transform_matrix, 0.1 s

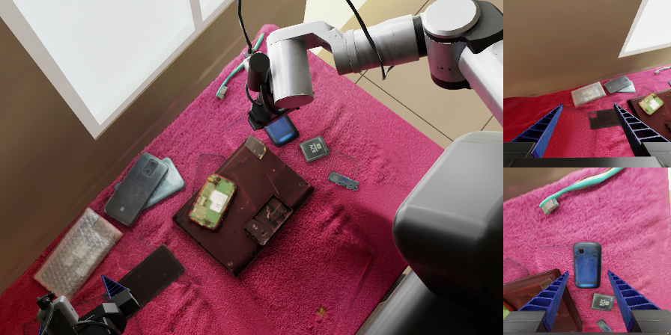R 446 -198 33, 16 -6 -98, -29 -96 1, 76. L 443 322 229, 79 -22 -57, -26 -96 0, 103. Camera 169 193 1183, 20 -22 -95, -76 -65 -1
right matrix: 0.943 -0.291 0.164 0.446 -0.286 -0.957 -0.056 -0.198 0.173 0.006 -0.985 0.033; gripper: 0.076
left matrix: 0.547 -0.265 0.794 0.443 -0.149 -0.964 -0.218 0.322 0.824 0.001 -0.567 0.229; gripper: 0.103

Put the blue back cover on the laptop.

right matrix: 0.940 -0.298 0.164 0.447 -0.293 -0.955 -0.055 -0.197 0.173 0.004 -0.985 0.031; gripper: 0.077
